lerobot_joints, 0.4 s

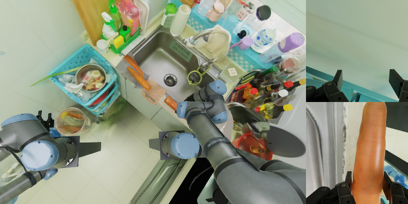R joints -93 -76 -153 -51 110 125, 207 -354 868, -15 36 -92, -73 59 34, 44. L joints 39 -179 -137 -34 36 60, 264 531 624, 99 6 -11, 8 35 93, 71. Camera 34 -57 1748, 25 -15 -96, -6 -99 14
{"right_j1.pos": -93.0, "right_j2.pos": -75.6, "right_j3.pos": -153.2, "right_j4.pos": -51.1, "right_j5.pos": 110.1, "right_j6.pos": 125.3, "right_grip.pos": 51, "left_j1.pos": 39.3, "left_j2.pos": -178.9, "left_j3.pos": -136.9, "left_j4.pos": -33.7, "left_j5.pos": 36.2, "left_j6.pos": 60.1, "left_grip.pos": 81}

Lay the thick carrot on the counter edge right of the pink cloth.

{"right_j1.pos": -93.0, "right_j2.pos": -75.9, "right_j3.pos": -153.4, "right_j4.pos": -50.7, "right_j5.pos": 110.1, "right_j6.pos": 125.3, "right_grip.pos": 11, "left_j1.pos": 39.3, "left_j2.pos": -178.9, "left_j3.pos": -136.9, "left_j4.pos": -33.7, "left_j5.pos": 36.2, "left_j6.pos": 60.1, "left_grip.pos": 80}
